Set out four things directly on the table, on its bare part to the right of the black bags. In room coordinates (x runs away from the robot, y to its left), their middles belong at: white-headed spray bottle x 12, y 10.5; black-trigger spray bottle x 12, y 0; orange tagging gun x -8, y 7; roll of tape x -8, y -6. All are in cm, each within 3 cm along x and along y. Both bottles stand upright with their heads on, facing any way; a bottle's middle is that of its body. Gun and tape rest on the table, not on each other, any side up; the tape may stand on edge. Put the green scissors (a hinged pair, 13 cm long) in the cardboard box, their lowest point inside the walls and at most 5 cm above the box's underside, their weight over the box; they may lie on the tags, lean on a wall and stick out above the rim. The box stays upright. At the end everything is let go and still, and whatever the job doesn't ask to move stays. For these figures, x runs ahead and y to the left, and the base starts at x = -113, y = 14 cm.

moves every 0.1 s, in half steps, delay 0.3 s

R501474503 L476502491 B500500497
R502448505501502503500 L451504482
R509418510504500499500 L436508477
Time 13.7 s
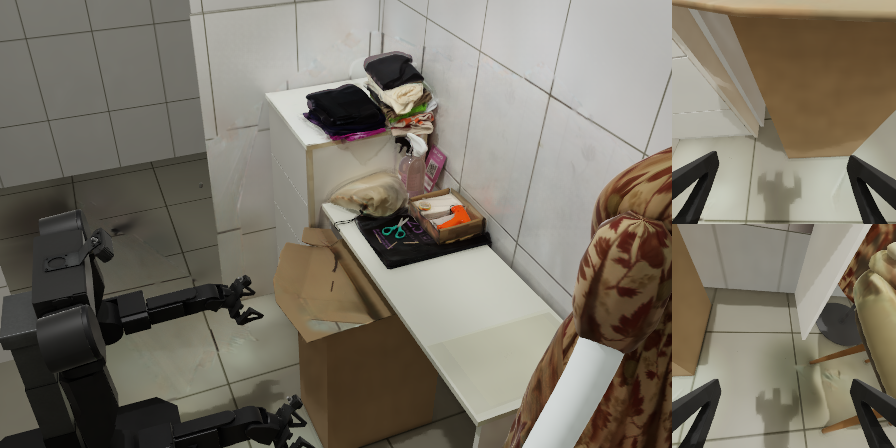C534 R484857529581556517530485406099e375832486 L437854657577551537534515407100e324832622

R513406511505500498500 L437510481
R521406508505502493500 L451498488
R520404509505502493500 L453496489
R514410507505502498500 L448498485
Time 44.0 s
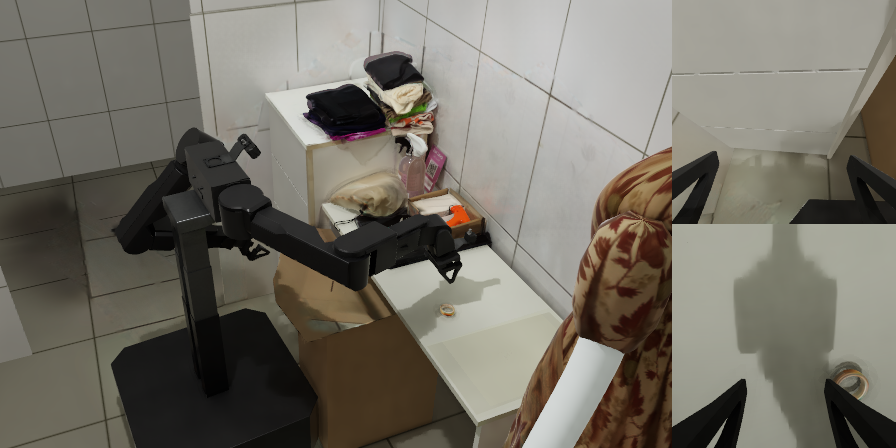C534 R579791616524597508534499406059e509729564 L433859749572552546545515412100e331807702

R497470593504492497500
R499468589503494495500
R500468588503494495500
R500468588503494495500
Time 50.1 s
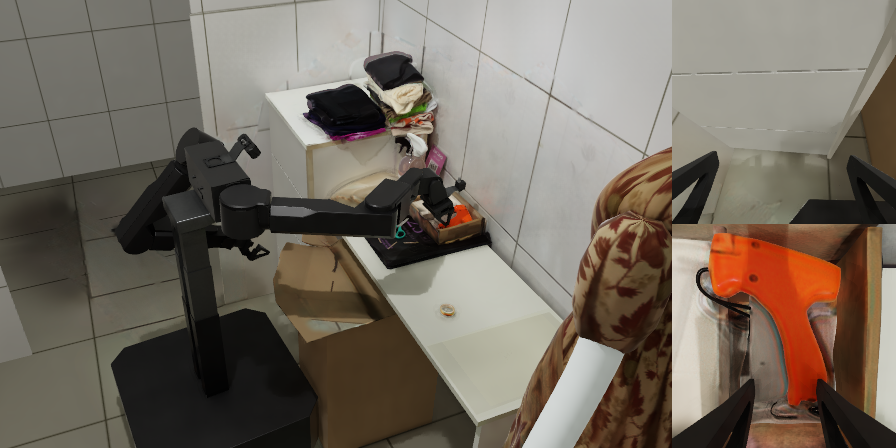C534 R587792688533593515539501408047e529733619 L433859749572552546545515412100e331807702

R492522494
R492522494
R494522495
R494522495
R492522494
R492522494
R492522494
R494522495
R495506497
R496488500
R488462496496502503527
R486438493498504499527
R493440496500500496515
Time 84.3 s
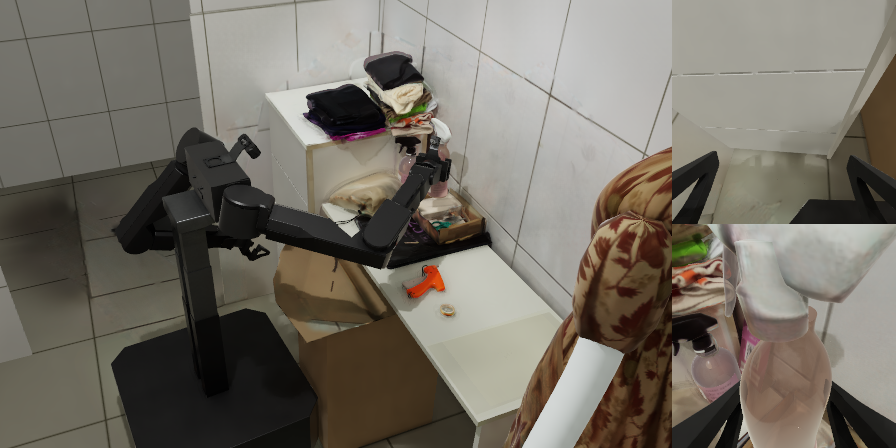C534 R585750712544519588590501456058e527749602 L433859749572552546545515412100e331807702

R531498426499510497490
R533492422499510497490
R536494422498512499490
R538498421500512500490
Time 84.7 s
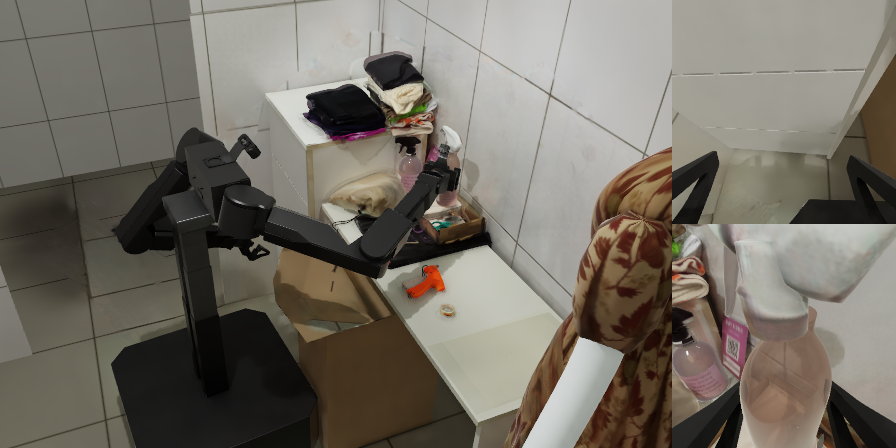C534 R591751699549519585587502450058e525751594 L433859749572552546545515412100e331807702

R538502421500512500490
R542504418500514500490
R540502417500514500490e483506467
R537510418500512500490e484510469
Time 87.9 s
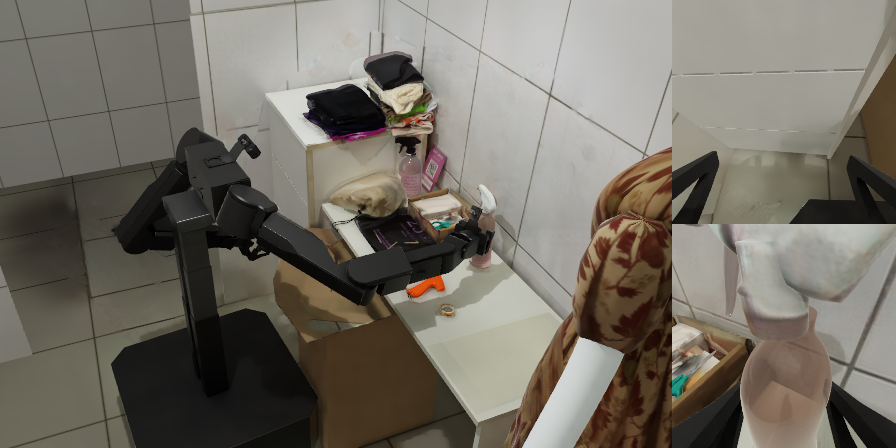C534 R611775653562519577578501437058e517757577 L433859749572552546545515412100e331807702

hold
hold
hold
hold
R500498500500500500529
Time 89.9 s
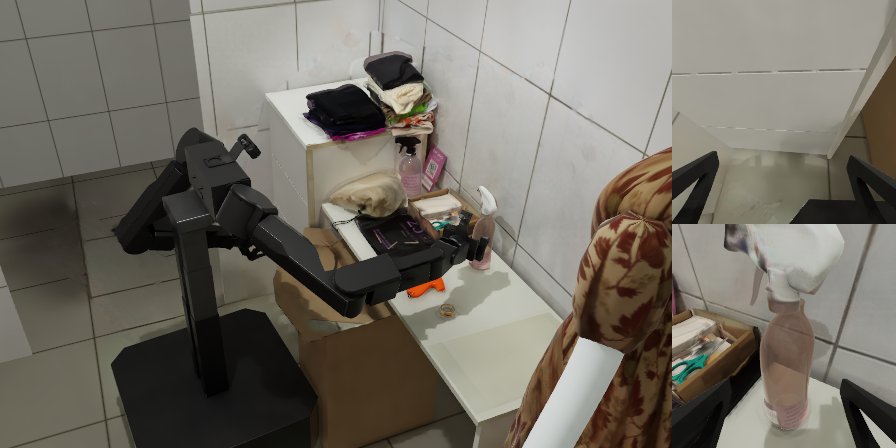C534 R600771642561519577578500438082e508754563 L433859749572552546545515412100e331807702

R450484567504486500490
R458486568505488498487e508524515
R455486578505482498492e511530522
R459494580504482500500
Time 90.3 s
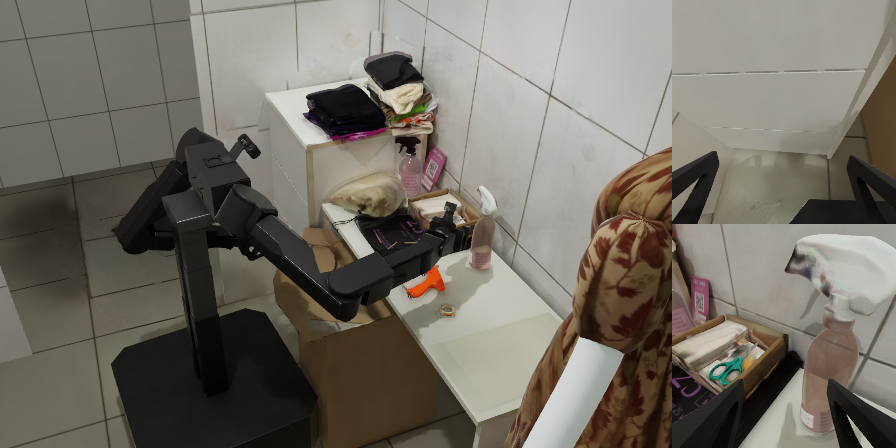C534 R590767648556516582583500444060e505753560 L433859749572552546545515412100e331807702

R465498572502486501500
R471496575503486499500
R473492578504484497500
R475488579504484497500
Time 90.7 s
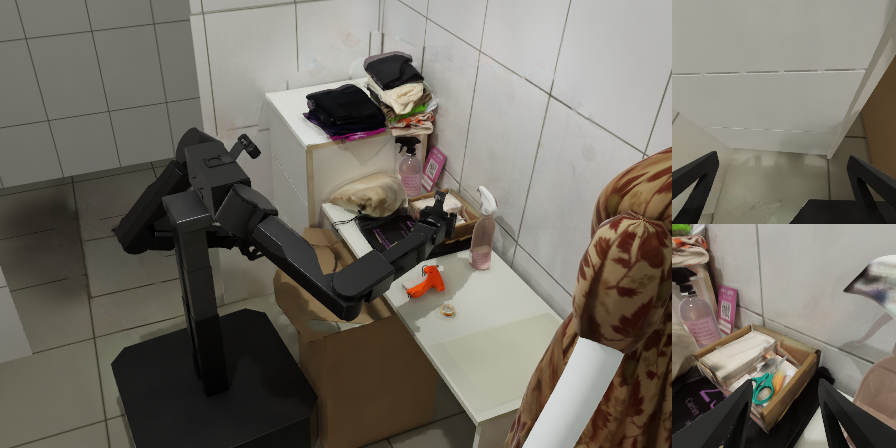C534 R583765662548513587588501452049e508757564 L433859749572552546545515412100e331807702

R479490577503486499500
R480492573503486499500
R482494574503486499500
R485494573501488498500e524520555
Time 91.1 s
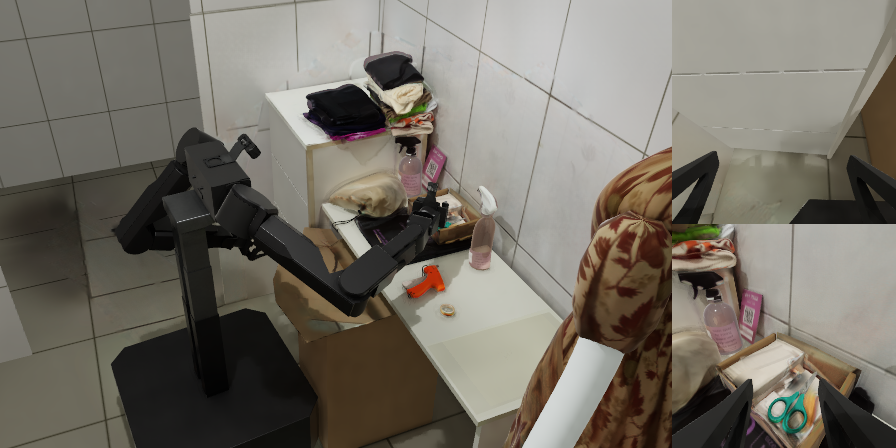C534 R578764676539511591592501461049e512761572 L433859749572552546545515412100e331807702

R485494573501488498500e523520557
R485486573506488501500
R489488569503490499500
R491488570504490497500
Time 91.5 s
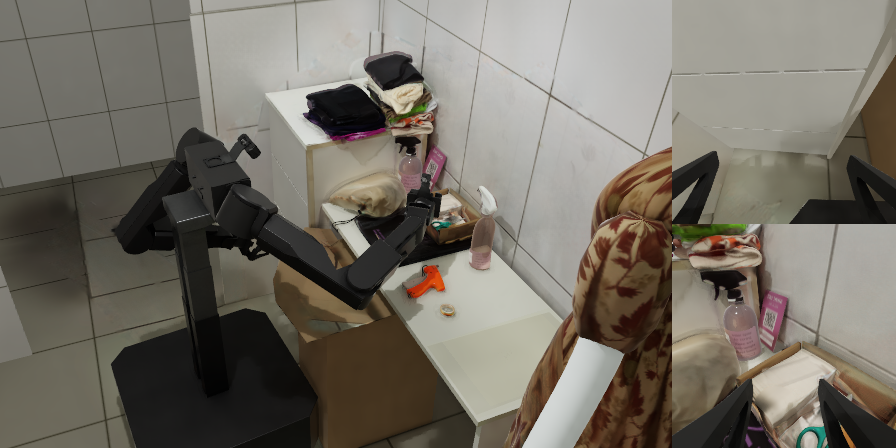C534 R573765691529511595596501470049e517764581 L433859749572552546545515412100e331807702

R485492573504488497500
R484498575501488498500
R487496574501488498500
R492494572501492498500
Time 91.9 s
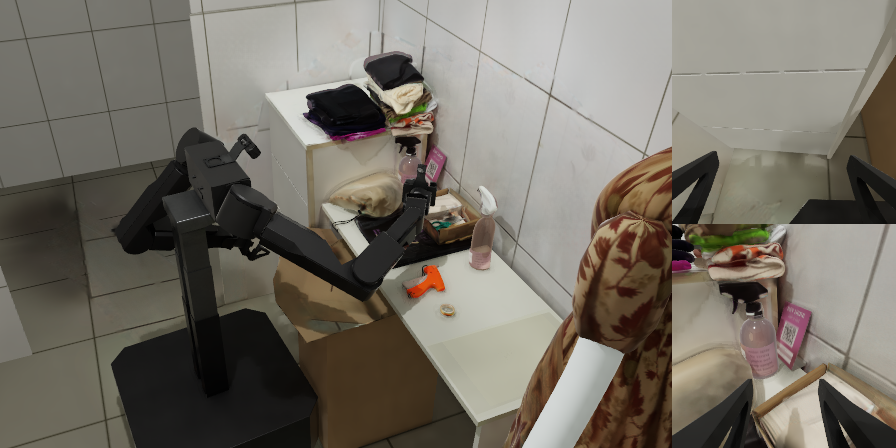C534 R569764705521507597598501479049e521767592 L433859749572552546545515412100e331807702

R496498574500496500500
R497498546e507506544
R500496540e504506540
R504494540
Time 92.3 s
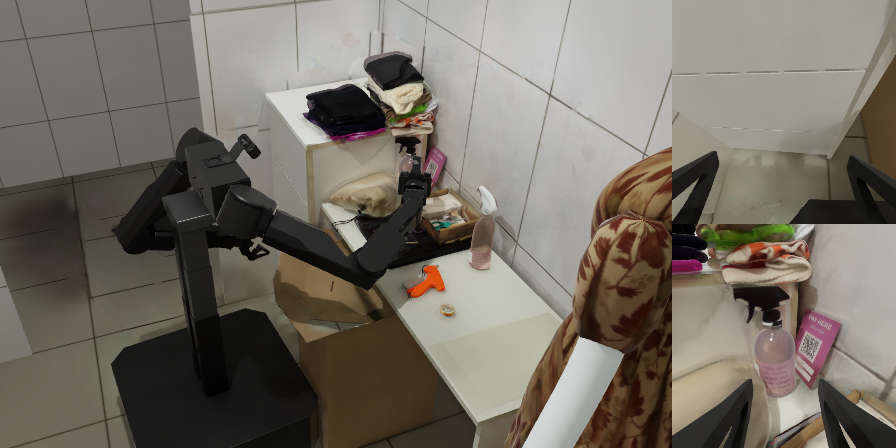C534 R565764719514506599599501486049e524768604 L433859749572552546545515412100e331807702

R502502544
R497496532
R502490523
R505492521
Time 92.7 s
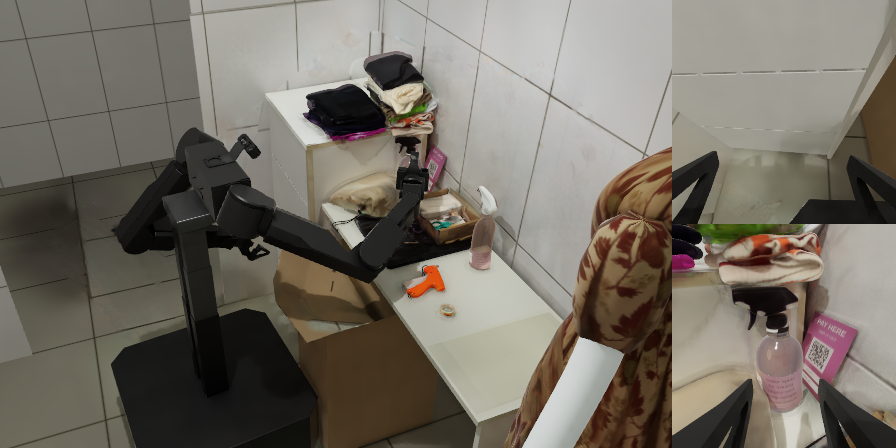C534 R564765727513507599599501487049e524769611 L433859749572552546545515412100e331807702

R501494528
R497494528
R500494522
R502494517
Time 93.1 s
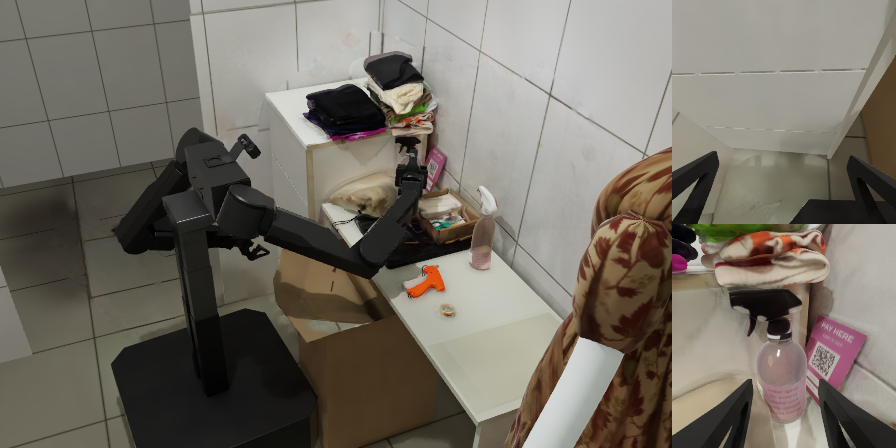C534 R564765732513506599599502487049e525770616 L433859749572552546545515412100e331807702

R502494517
R501492521
R501492516
R500492509
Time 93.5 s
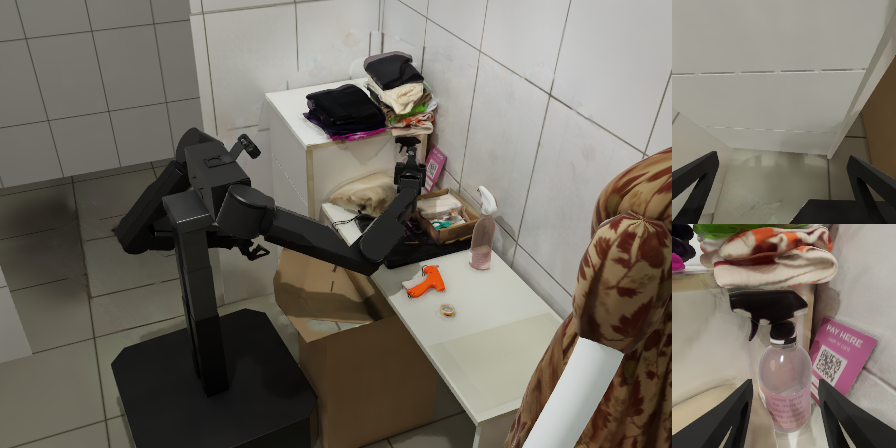C534 R563765735513506599599502487049e525769619 L433859749572552546545515412100e331807702

R503492504
R503494504
R503494504
R503494504
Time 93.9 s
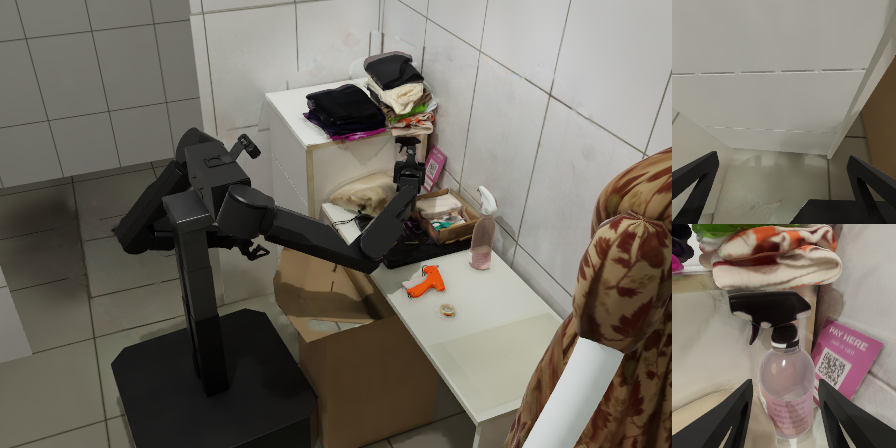C534 R563765738513506599599502487049e525769621 L433859749572552546545515412100e331807702

R501494503
R501494503
hold
hold
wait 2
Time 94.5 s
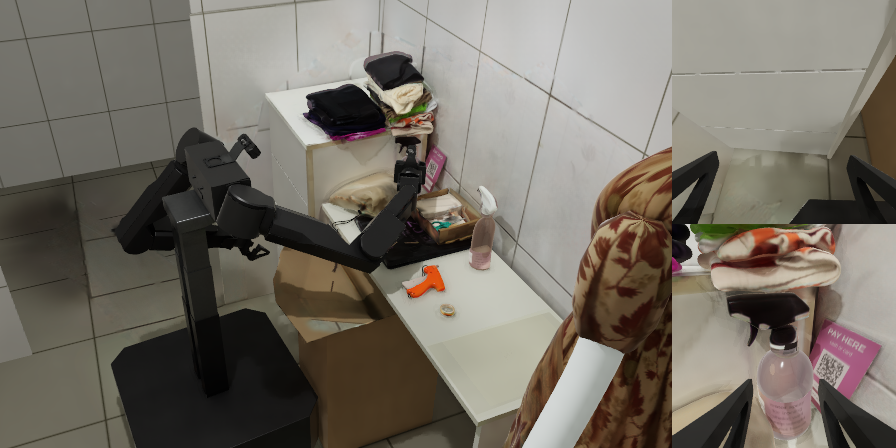C534 R564765738513506599599501487049e525769621 L433859749572552546545515412100e331807702

R502502521
R505506543
R503508560
R507510560
R514510552
R517510540
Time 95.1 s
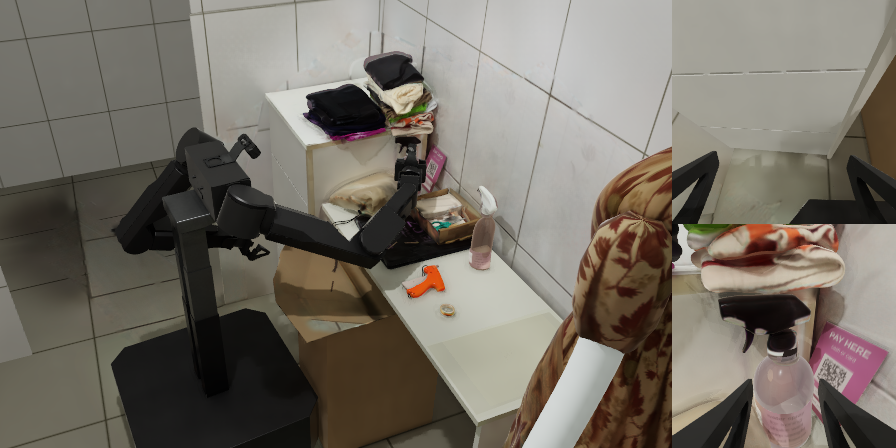C534 R564765743513506599599500487049e525767626 L433859749572552546545515412100e331807702

R513508531
R510506516
R507504513
R509502514
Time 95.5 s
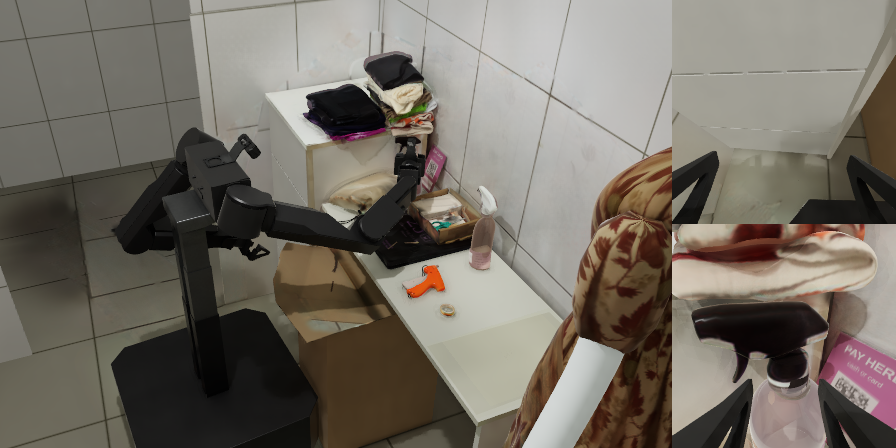C534 R565767754513506599599501487049e525765637 L433859749572552546545515412100e331807702

R507500517
R503500517
R504500513
R505504512
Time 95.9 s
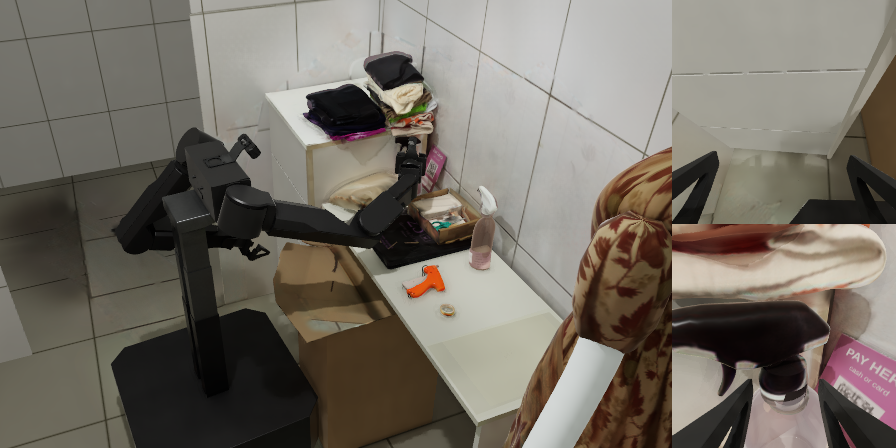C534 R566767757513506599599501487049e524763642 L433859749572552546545515412100e331807702

R505502512
R502500510
R503500504
hold
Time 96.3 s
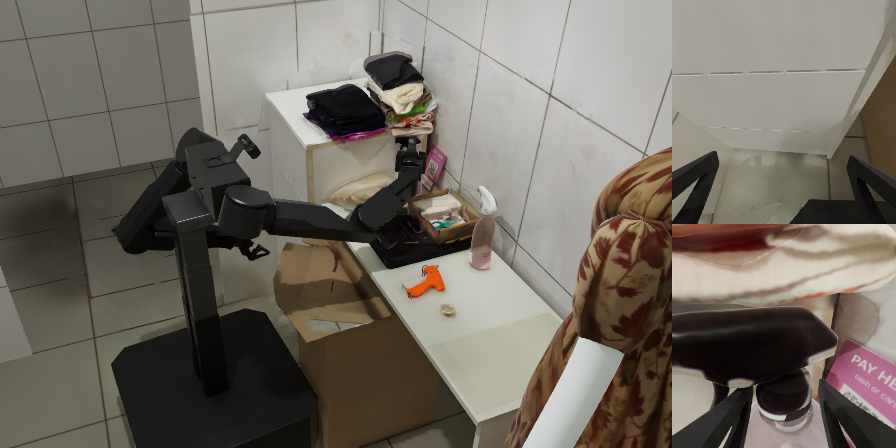C534 R566768760513506599599501486049e524761646 L433859749572552546545515412100e331807702

hold
hold
hold
hold
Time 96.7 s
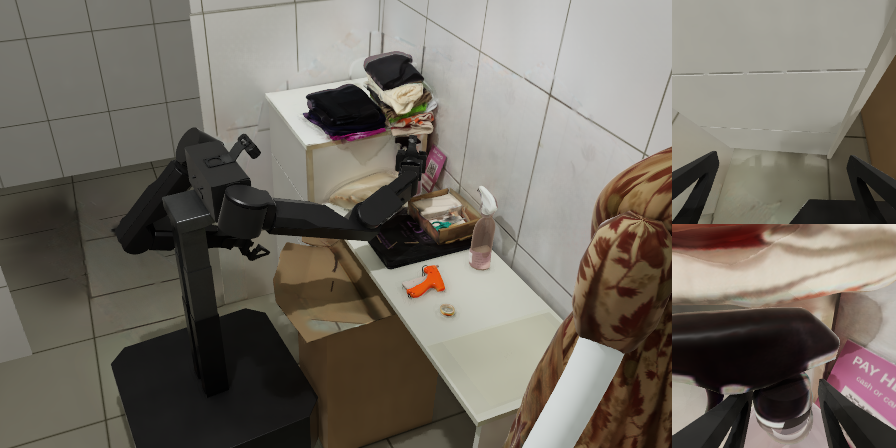C534 R567768761514506599599501486049e523760647 L433859749572552546545515412100e331807702

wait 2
R500498500500500500472
R500498500500500500472
R498500499500500500483
R497502501499500502485
R498504499499498502486
R498504499499500502486
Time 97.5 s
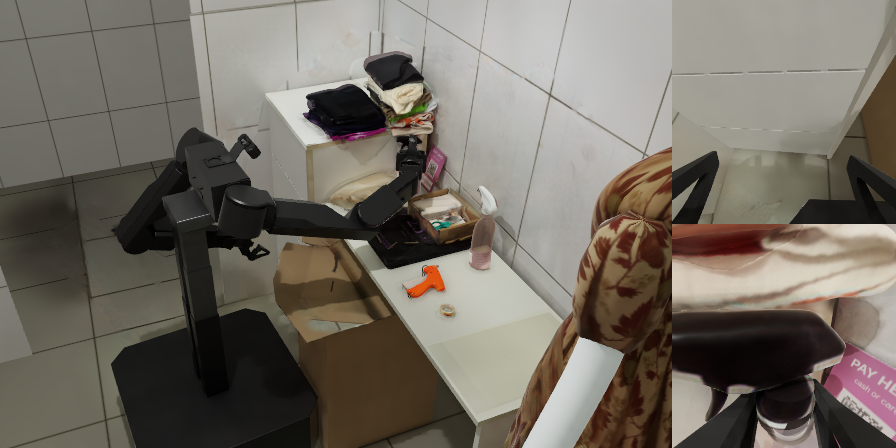C534 R567767761514506599599501486037e523760647 L433859749572552546545515412100e331807702

hold
hold
hold
hold
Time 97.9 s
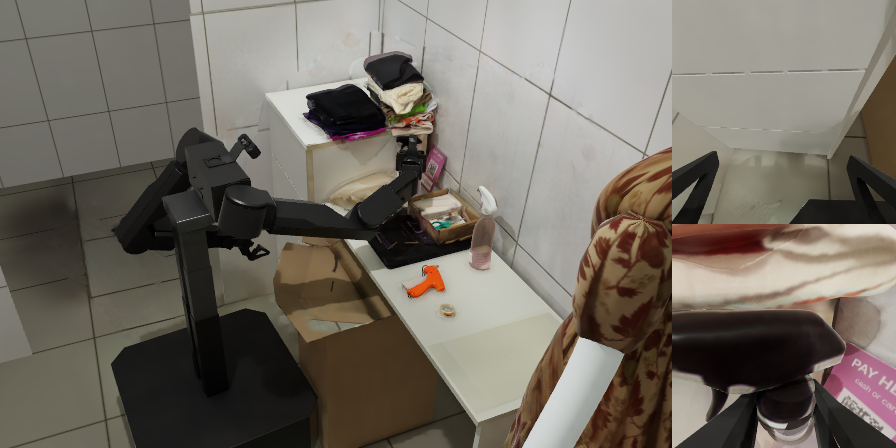C534 R567767761514507599599500486037e523760647 L433859749572552546545515412100e331807702

R508494475
R517486453
R523452442
R527416444
R514384455508500497490
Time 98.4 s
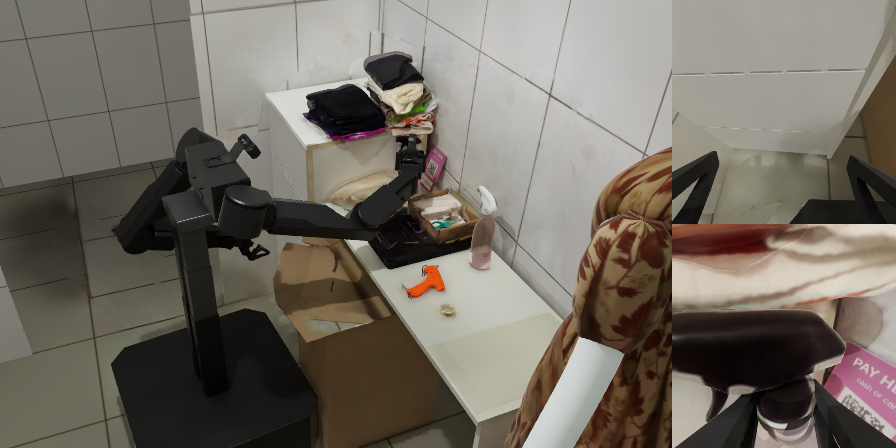C534 R566767760513508599599501487037e524760645 L433859749572552546545515412100e331807702

R502356465510498494490
R501356458511502492490
R503374445512504490490
R507420429508508493490e503508437
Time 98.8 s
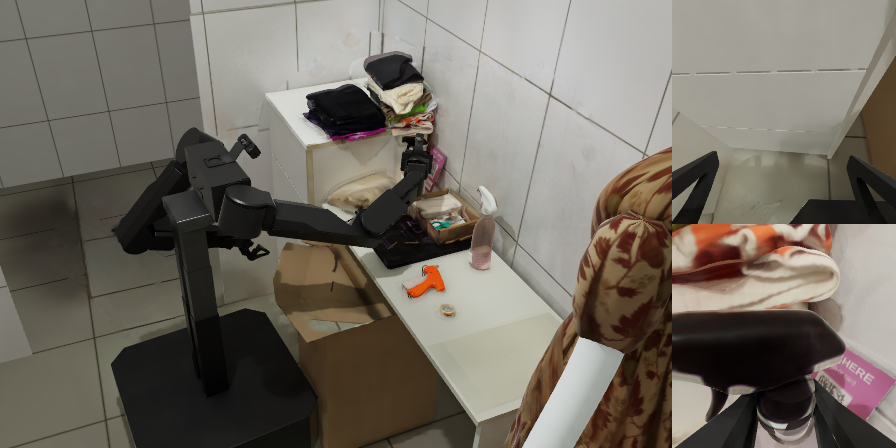C534 R570763751514512598599504486037e526760637 L433859749572552546545515412100e331807702

R514450421507514495490e499524432
R506466422509514496490
R503486425502512496490
R504478423505512496490
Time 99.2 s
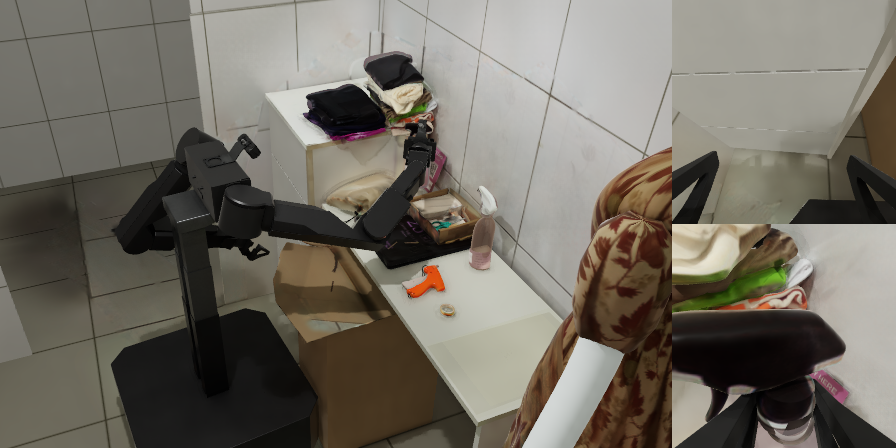C534 R572745740519510598598502481037e528758627 L433859749572552546545515412100e331807702

R506468422507512495490
R505468420505514494490
R507472420505514496490
R504476423505512496490
